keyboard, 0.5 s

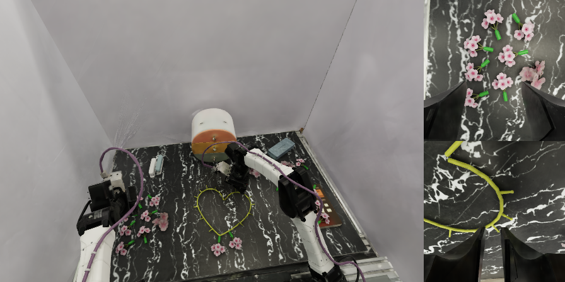R 116 840 497, -16 99 -3, 31 8 95, 22. L -344 713 347, -18 73 66, 97 1 25, 70. Camera 892, -2 72 70, 100 3 0

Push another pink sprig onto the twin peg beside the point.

-
